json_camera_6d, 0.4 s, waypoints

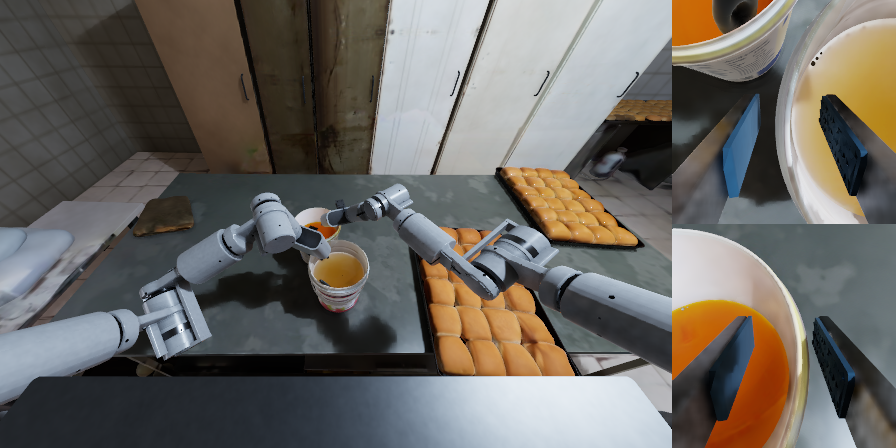R -4 -22 868, -30 4 95, 93 -22 30, 36. L -66 96 729, 23 42 88, 88 30 -37, 36. Base. Camera 752, 0 -71 -71
{"right": {"position": [-0.004, -0.022, 0.868], "rotation": [-0.226, -0.974, -0.027, 0.927, -0.223, 0.300], "gripper": 0.036}, "left": {"position": [-0.066, 0.096, 0.729], "rotation": [0.415, -0.858, 0.303, 0.881, 0.296, -0.370], "gripper": 0.036}, "base": [0.000, 0.000, 0.000]}

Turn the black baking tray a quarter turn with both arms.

{"right": {"position": [0.001, -0.048, 0.822], "rotation": [-0.225, -0.974, -0.022, 0.927, -0.221, 0.302], "gripper": 0.036}, "left": {"position": [-0.070, 0.061, 0.687], "rotation": [0.416, -0.859, 0.300, 0.880, 0.297, -0.371], "gripper": 0.036}, "base": [0.000, 0.000, -0.001]}
